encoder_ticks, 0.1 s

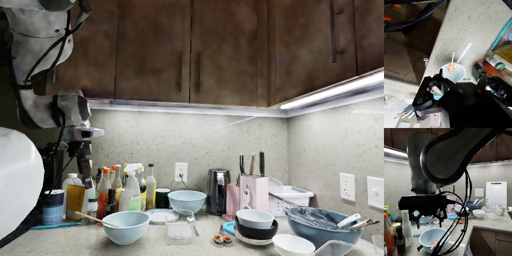R joints 42 9 -7 -116 -14 130 80, 512 318 220, 17 -12 -98, 57 82 0, 88. Camera -42 -297 379, 93 36 8, 36 -93 2
2531,2151,1968,726,1885,3522,2962,88

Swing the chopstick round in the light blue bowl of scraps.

2529,2148,1970,719,1900,3525,2946,88
